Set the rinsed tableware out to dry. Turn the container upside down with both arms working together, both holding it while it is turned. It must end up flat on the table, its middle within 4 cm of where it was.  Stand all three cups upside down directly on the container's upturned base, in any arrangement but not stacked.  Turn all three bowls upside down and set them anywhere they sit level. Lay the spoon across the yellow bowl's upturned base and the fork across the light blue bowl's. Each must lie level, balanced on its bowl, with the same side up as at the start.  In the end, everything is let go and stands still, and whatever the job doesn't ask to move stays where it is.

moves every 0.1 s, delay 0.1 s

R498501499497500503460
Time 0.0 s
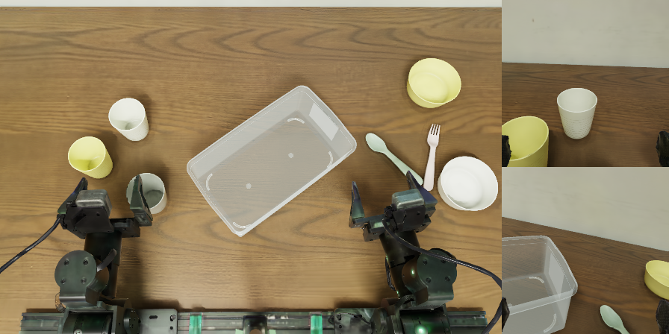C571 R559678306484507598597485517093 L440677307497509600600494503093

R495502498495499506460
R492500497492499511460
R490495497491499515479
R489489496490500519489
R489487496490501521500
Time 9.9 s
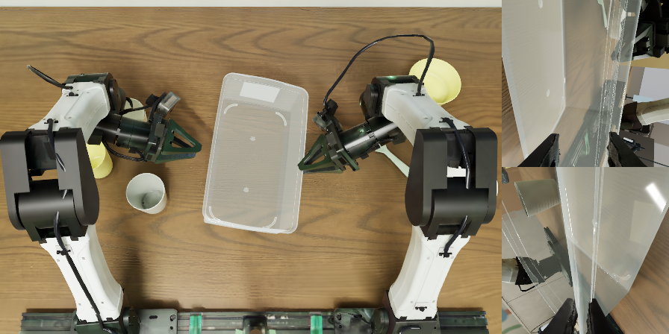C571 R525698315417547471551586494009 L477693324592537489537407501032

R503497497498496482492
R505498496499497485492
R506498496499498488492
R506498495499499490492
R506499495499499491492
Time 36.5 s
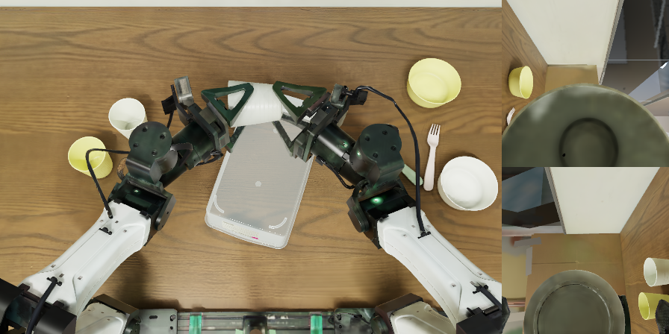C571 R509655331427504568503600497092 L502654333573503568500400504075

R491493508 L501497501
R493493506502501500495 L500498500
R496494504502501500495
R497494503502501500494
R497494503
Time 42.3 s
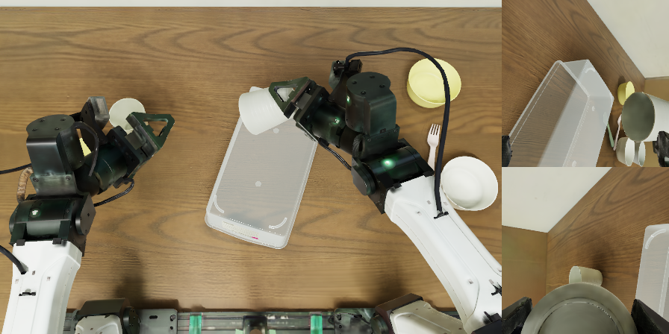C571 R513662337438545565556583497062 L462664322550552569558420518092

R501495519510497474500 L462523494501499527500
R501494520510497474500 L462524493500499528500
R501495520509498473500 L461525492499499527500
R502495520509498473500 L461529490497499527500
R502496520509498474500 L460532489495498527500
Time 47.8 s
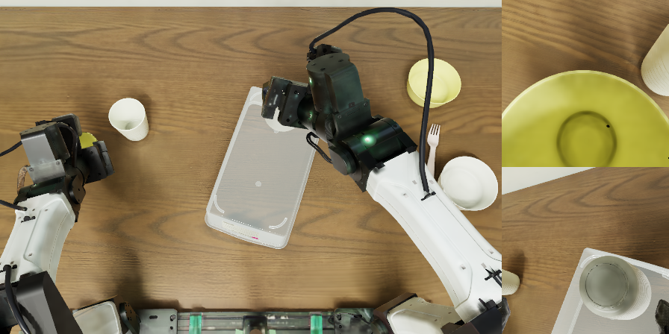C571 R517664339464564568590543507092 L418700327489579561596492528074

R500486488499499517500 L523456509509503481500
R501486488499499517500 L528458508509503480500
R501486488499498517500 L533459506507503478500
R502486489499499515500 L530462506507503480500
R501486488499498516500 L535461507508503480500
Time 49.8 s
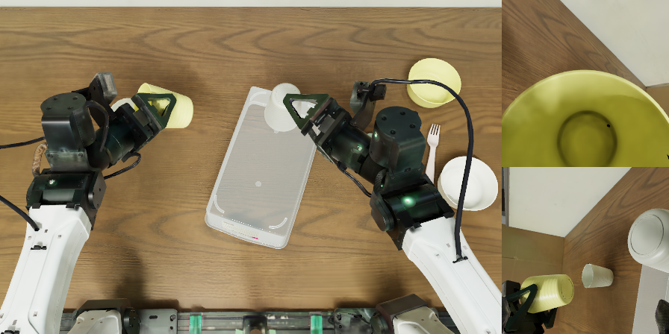C571 R519658328434530569543590502092 L465665335552544574557418509074

R502489487499498515500 L543488491497504477500
R503490488499498513500 L539490491497504480500
R501491489498498514500 L539492490495504479500
R499490490498498515500 L540490492495504479500
R499491490498498513500 L535494494494504482500
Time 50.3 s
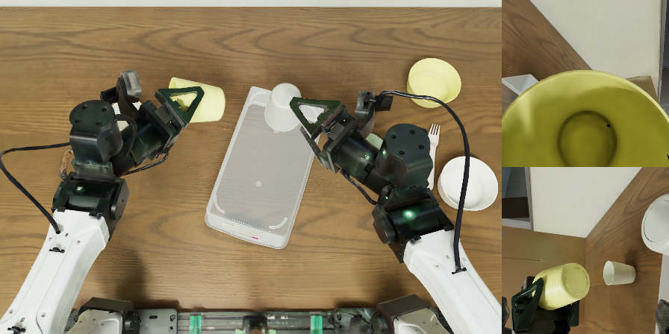C571 R519656325431519569528596502092 L480657335564525572536407501074

R498493492497498513500 L534498495493503481500
R497491493498498513500 L536498497494502480500
R498493494498498511500 L532500496493502483500
R496497497497498512500 L532505497492502483500
R493497499497498513500 L534505497494501482500
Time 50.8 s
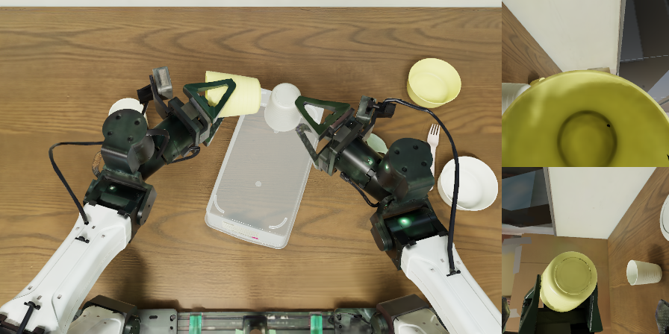C571 R519653325429507570512599502092 L495651334572507569513401497074

R485501507496497509500 L526508497493501487500
R480505511495497505500 L512513497491500493500
R483502513497499502500 L502509498494499497500
R486490514 L503506497496500498500
R488480514504501502500 L503506496497500499500
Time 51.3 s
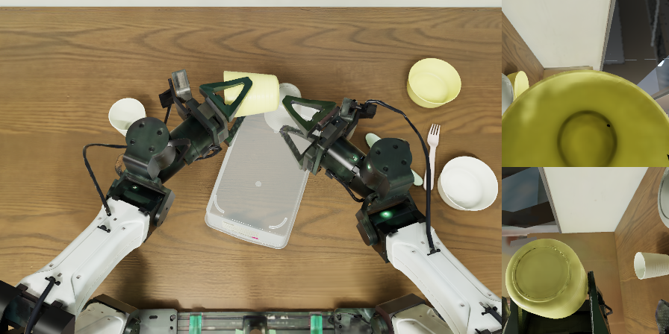C571 R513658327427507568504600495092 L501651335573501568501400500074

R489480514505501502500 L504506495497501499500
R491482512504500502500 L504505495
R492484511504500501500 L503503496
R492484509504500501500 L503500497
R492484509504500501500 L502500497
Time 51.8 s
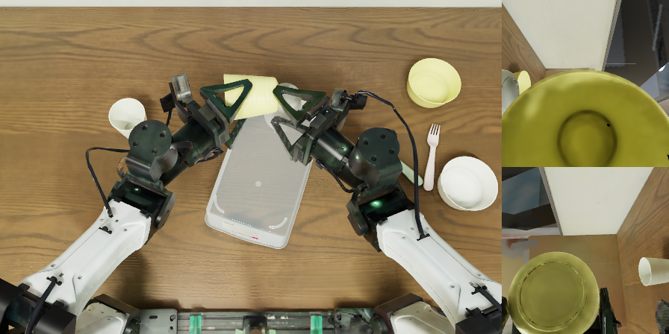C571 R509657331427506569504600495092 L501653335572502569500400503074

R492484509504500501500 L502499498
R492484509504500501500 L501499498
R494484507504500501495 L501499499
R496484505504500501495
R498485504504499501494
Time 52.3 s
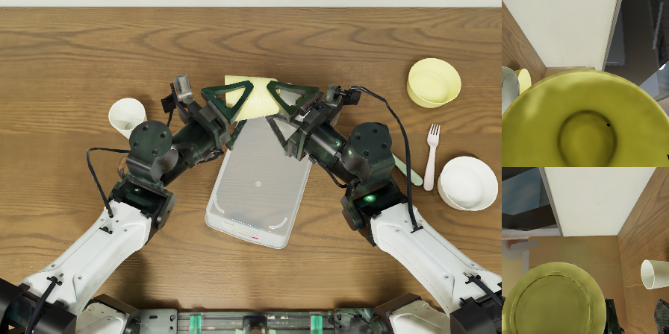C571 R507656333428505569504600496090 L502653334573502569500400503074

R498487504503499501500
R498487504503499501500
R498488504
R498489502
R499492501
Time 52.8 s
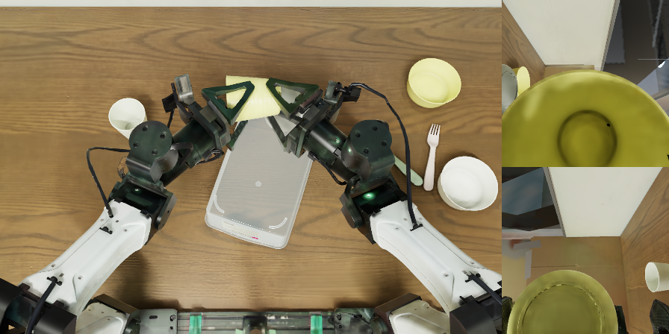C571 R507654334428504569503600498086 L502652334574502568500400503074

R499496500501499500495
R500498500500499500495
R500499500500500500492
R500500500500500500492
R500501500500500500492
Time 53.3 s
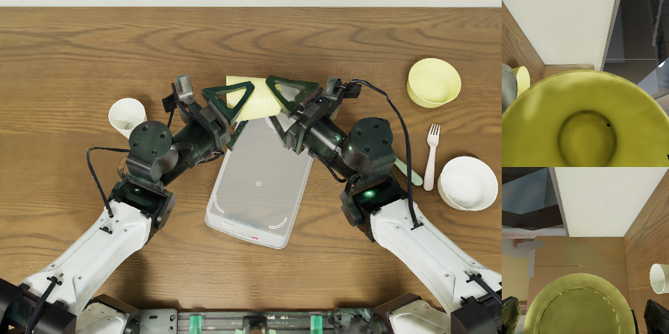C571 R506653334428502569502600499077 L502652334574502568500400503074

R501501500500500500492
R500501500500500500492
R500501499500500500492
R500501499500500500492
R500501500500500500492
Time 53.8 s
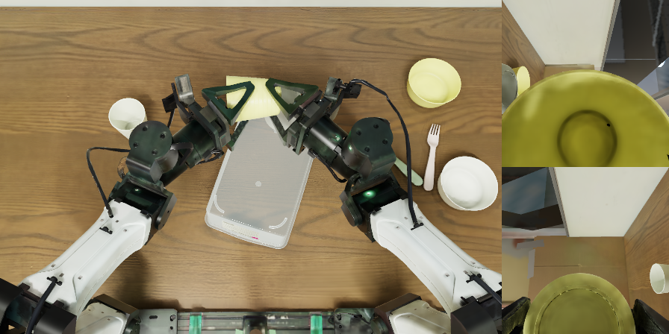C571 R506653334428502569502600499063 L502652334574502568500400503074

R500501499500500500492
R500501500500500500495
R501501500500500500495
R501501500500500500506
hold
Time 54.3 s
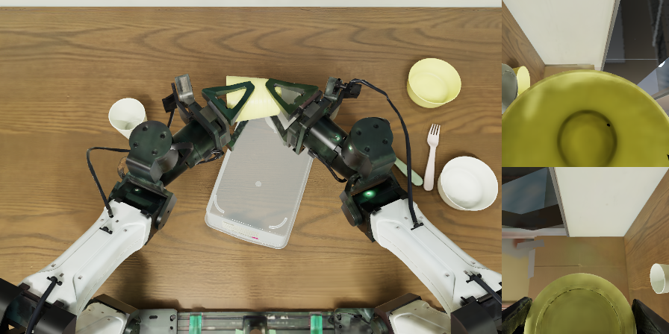C571 R506653334428502569502600499061 L502652334574502568500400503074

hold
hold
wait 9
L500499500500500500520
L500499500500500500520
L500499500500500500511
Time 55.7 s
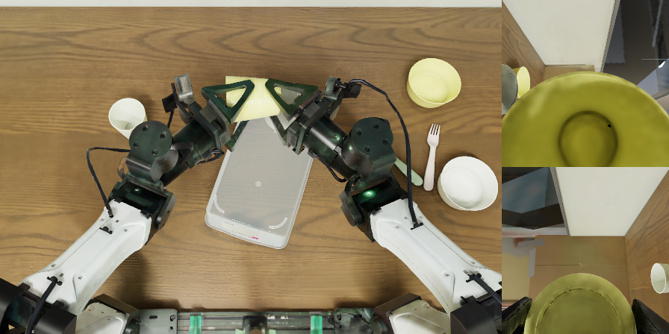C571 R506652334427502568502600499061 L502652334573502568500400503087

R500502500
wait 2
R502501501 L489499496
L477499493
L467500489501500507500
L464504483500502513500
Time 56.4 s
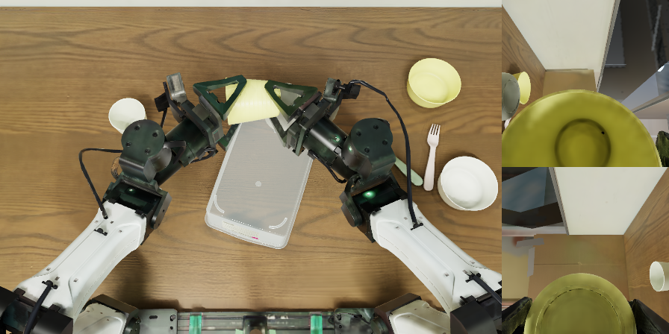C571 R506653333427502568502600499061 L497652335571503570500400504092

R502499501500500495500 L467505482501504519500
R505500501500500491500 L471501483504506521500
R507494500504500486500 L474495486508507522500
R510478500510499484500 L475489489511507522500
R510470500513498480500 L476492491511507522500
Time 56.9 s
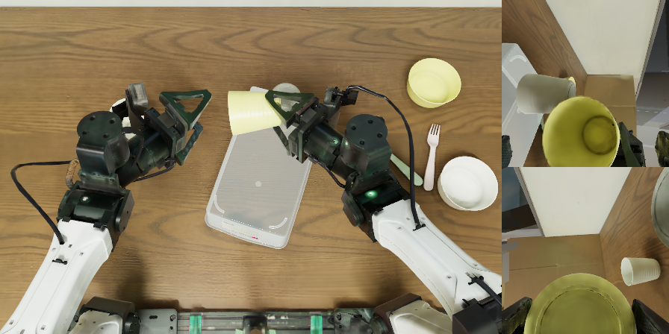C571 R508662333428519567514598488061 L481658330566527570524404515092

R509471500515497478500 L476496493510507523500
R504475498515496476500 L476501496509507523500
R501479498515496475500 L476503499509507524500
R499481499515497475500 L478507502509507524500
R495481498515497475500 L478513505508506524500
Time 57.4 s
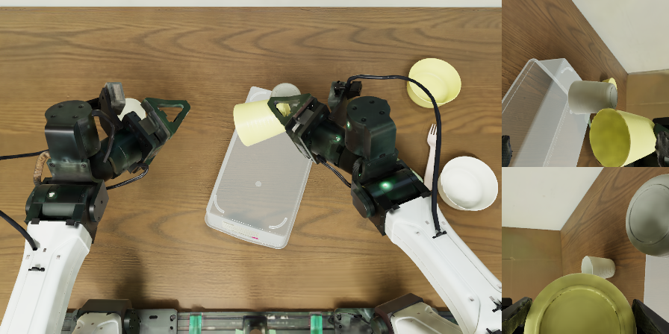C571 R511664330434539564544589491061 L470662328559545567551415512092

R495482498515498474500 L476518507506504525500
R496482500514498474500 L474519508505503525500
R498484501513499474500 L472519508505503525500
R498487502513499474500 L471519508504502526500
R498492503511500473500 L471520508503502526500
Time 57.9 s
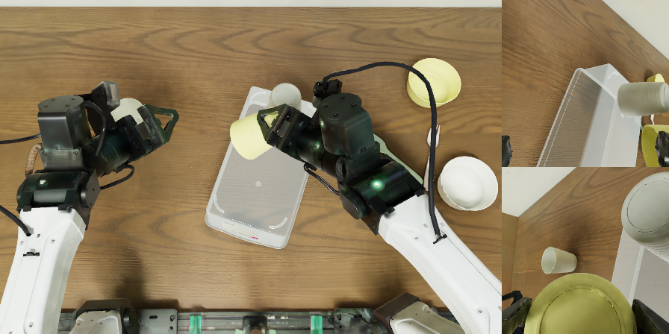C571 R509665326446556563572570500061 L461670329547559566573432508092

R499496503510500472500 L471520509503502526500
R500496505509500472500 L470521508502501526500
R501495506509500473500 L469522507502501526500
R502495508510500473500 L469523507501500525500
R502496508509500473500 L469526506500500525500
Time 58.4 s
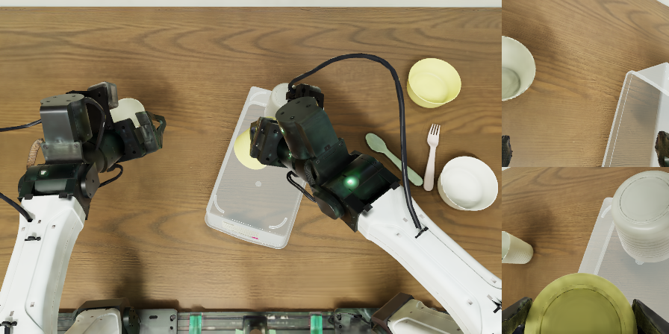C571 R508670324466569563592540506061 L451678332529569567590457506092

R503497508509500473500 L470529506499500525500
R503497508509500473500 L470533504498500525500
R503501508508500477500 L474535504497500523500
R502503508508501482500 L479533503497500520500
R502503507507501486500 L484529502497500516500
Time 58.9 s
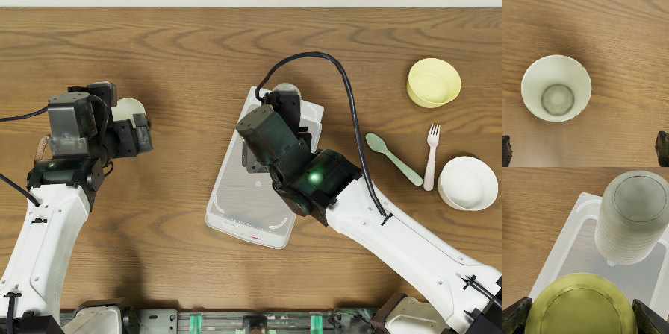C571 R509675324488575565599508510061 L441686336508573568599484506092

R501502505506501490500 L489525501497500511500
R501502504504501494500 L494522501497501508500
R500504503503500496500 L498521501497501505500
R500507502502500497500 L500520500497501504500
R501509500502500497500 L501519499497501503500
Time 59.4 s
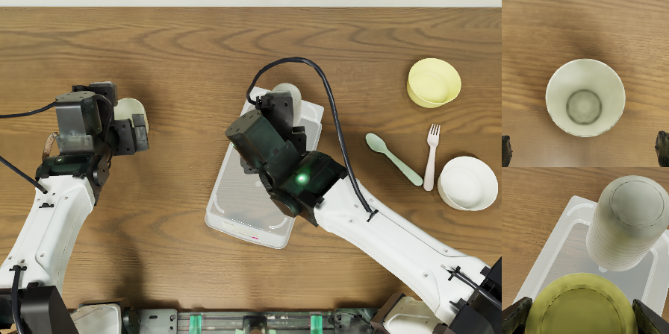C571 R509677326494573568600500510061 L436692339498573568600496507092

R501510500501500497500 L501519499497501502500
R501509500501500497500 L501518499497502502500
R500505500501500497500 L502516497497502502500
R500503500501500497500 L502513496498502501500
R500502500501500497500 L502511496
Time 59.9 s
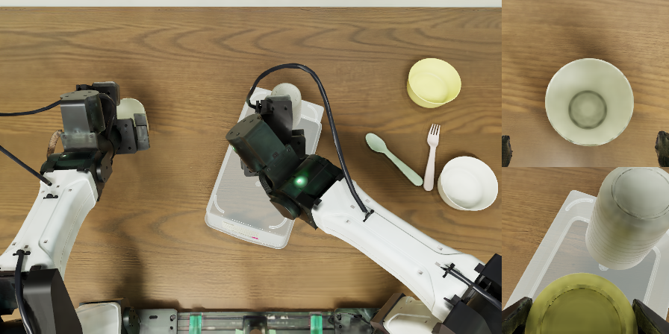C571 R510680326494573569600499510061 L436694341497574567600498507092

R500501500501500497500 L503511495
R500501500501500497500 L503512494
R500501500501500497500 L503512494
L503510495
L502505498
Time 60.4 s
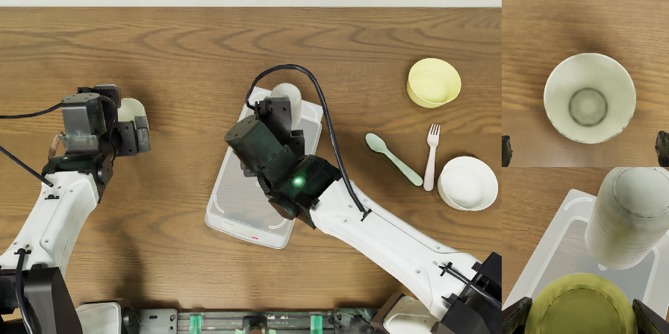C571 R510681326495572569600498510061 L436696340497575567600499507092

L502502500
hold
hold
hold
hold
R500499500500500501526 L501507507
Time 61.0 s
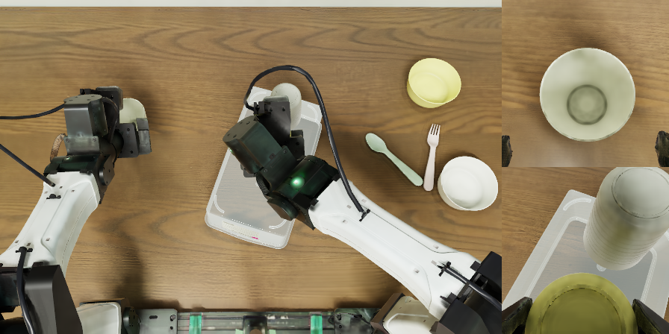C571 R510681326496572569599496510061 L436697340497575566600499506092

R500499500500500501526 L501513514
R500489496500500501514 L501521519
R500479492 L500522524
R499470492501500503500 L499518525
R496460495504501507500 L498511527
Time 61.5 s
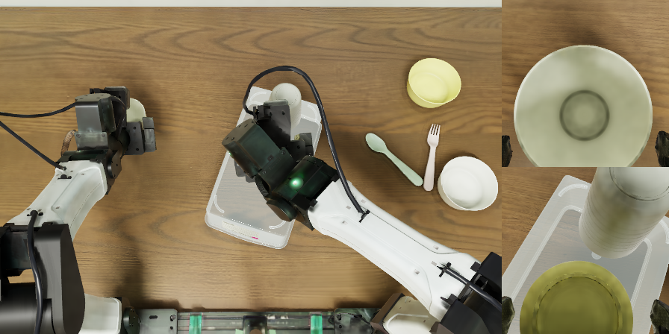C571 R511681323498575566599492511086 L437707344498577564600499505092

R498459496505502511507 L498502525503499500500
R498461496505502514507 L498498522504499500500
R498466496503503518500 L498494516504499500495
R497470496501502521500 L499491513503499500495
R498474496500502523500 L499489512503499500492
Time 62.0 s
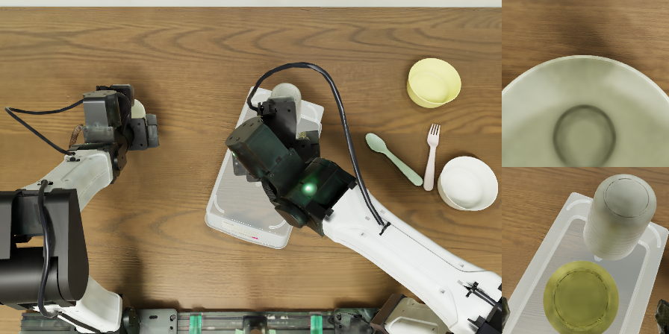C571 R510672321493573568599500511092 L436713349498577564600499505089

R498477496499502525500 L499488512503499500492
R501483495498502525500 L498490510503499500492
R501488494497501524500 L498490510503499500492
R501490494496500524500 L500481507502499499492
R501489493496500524500 L501472504501499497492
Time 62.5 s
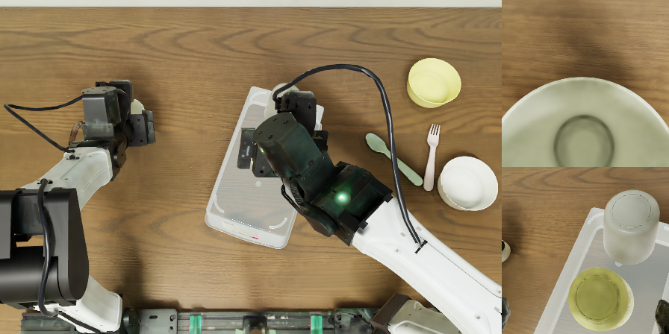C571 R510665321476568570596525509092 L437711351498576565600499505076

R502489493496500524500 L506461501502499491492
R502489493496500524500 L511448502505499484495
R504490495496499524500 L520442501508499477495
R504492495496499523500 L527445499507499473506
R502494494496498518500 L521461497505499478500
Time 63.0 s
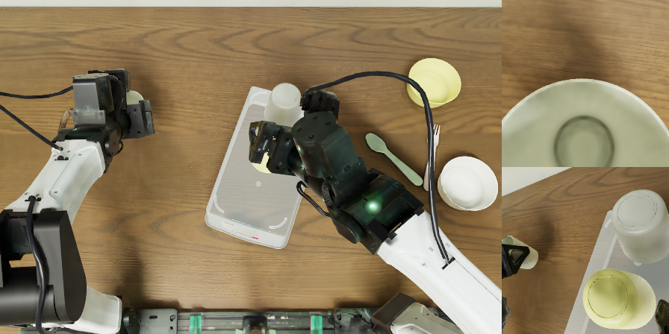C571 R512662320461560570587549506092 L441700350507577563599487505075

R501494493496498518500 L524465495504499477500
R503492495497498519500 L529465492503499475500
R503493495498499517500 L525468493503499479500
R503492495498498517500 L528465492504499478500
R503492495497498519500 L534466489503500475500
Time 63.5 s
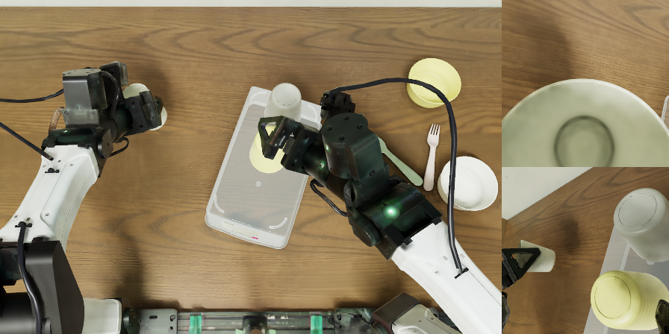C571 R513660321451553569577564505092 L449690348524571566593463507075

R504493495497498516500 L530471489502501479500
R503493494497498517500 L532472486501501477500
R503492494498498519500 L535473484501501475500
R503493494498498516500 L530478485500502479500
R503493493497497517500 L532478482499502477500
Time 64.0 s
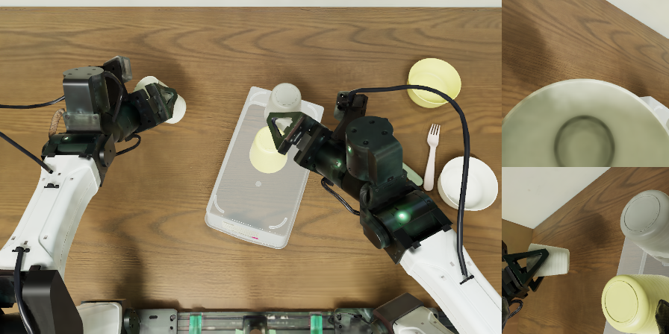C571 R515659321444544570564576504092 L460679347540561569581441505075

R504491494497497519500 L534477482499501475500
R504493494497498516500 L529481483499501479500
R503493492497497516500 L530479481498502478500
R504492494497497518500 L531478481497502476500
R504493494497497515500 L527483482497502480500
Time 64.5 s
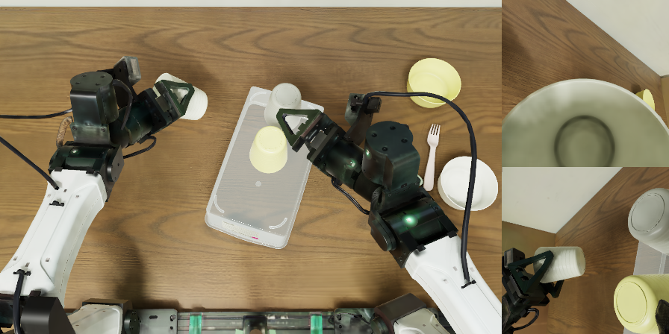C571 R517657322437534570550587503092 L471671344553547570564423503075

R503494493496497516500 L528481481497502478500
R503492493498497518500 L530479480497501476500
R503493494498497515500 L525484481496502480500
R501496494496497516500 L526483480495502478500
R498495497497497518500 L528481481496501476500
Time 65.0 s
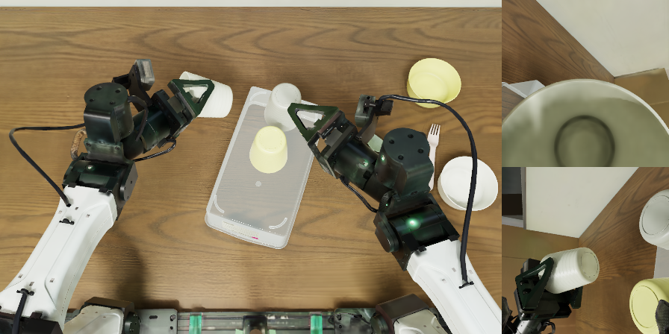C571 R519654323432521570533594503092 L483661340565529570542409500075

R499498497496497515500 L524486482495502481500
R498503498493497514500 L525488484494501480500
R497503500494497515500 L528487486495500478500
R498503499495498513500 L522493488494499482500
R497507499493498513500 L520502492492498482500
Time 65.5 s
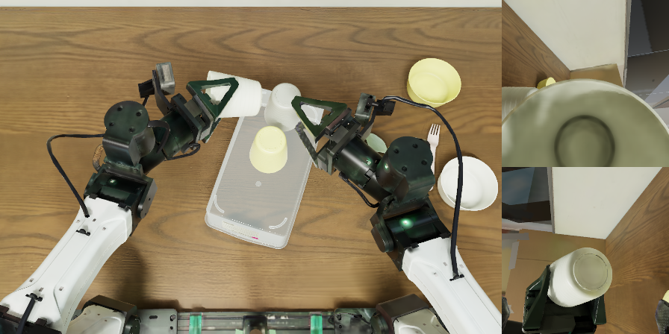C571 R518651324429509570517599504092 L495652335574511567518402496075

R496505500494498514500 L522504497493497481500
R489505507495498511500 L517509497492498486500
R484507511494497507500 L505515499490498493500
R484506510495498504500 L495510501494497497500
R486495510499499503500 L496507499497498498500
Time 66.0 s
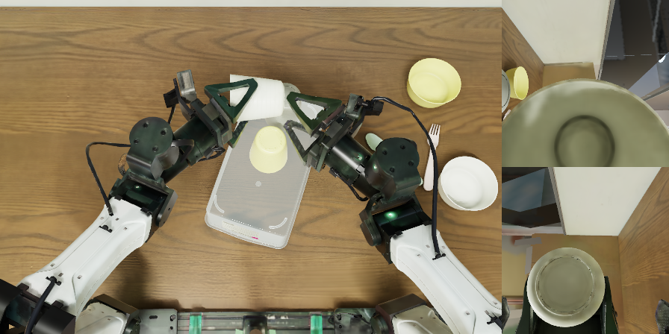C571 R514655327428505569505600498092 L503651334574501567501400500075

R487484511502500503500 L496507499497498499500
R487485510502499503500 L498507497
R488486509503499503500 L500507495
R489484507503498503500 L503504493499504500500
R489483506503498503500 L505501492500505500500
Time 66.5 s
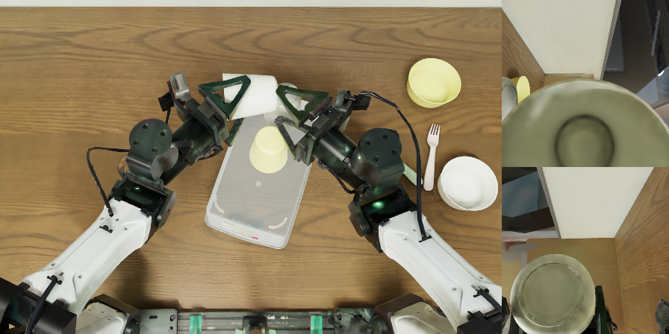C571 R511657331429507570505600496092 L501652336570502571500400503075

R489482505504498503500 L505499493501504500500
R491485506503499503500 L500496499
R492486506503499502500 L498496502
R495485505503499503495 L497496502
R497485503503499503495 L497496503
